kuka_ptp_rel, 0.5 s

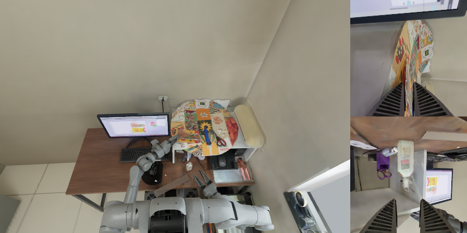R joints -90 -66 -79 -79 -160 -76 36, 329 -210 152, 86 50 -2, -50 86 0, 46. L joints 90 8 10 -113 -106 31 31, 568 -70 293, 69 -69 -23, 16 -16 97, 16. Camera -126 -26 1398, 63 -3 -77, -5 -100 -1

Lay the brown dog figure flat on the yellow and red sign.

R: GRIP(47.6)
L: PTP_REL {A1 -4.99, A2 -1.83, A3 1.70, A4 -3.76, A5 -3.26, A6 -3.28, A7 18.39}
L: GRIP(26.3)
